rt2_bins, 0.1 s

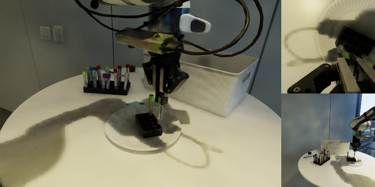R 375 -239 118, 0 0 -100, 44 90 0, 15. Camera -57 -355 346, 83 34 -44, 39 -92 3

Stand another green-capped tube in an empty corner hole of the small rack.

0 128 128 128 128 128 128 255
